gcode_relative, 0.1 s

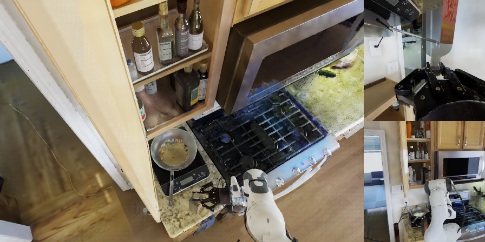R 488 81 242, 30 94 -16, -95 31 2, 31. Camera 259 224 1419, 47 -15 -87, -29 -96 1

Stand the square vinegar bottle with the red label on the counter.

G91 G1 X0.0 Y0.0 Z0.0 A0.0 B0.0 C0.0 S0.0
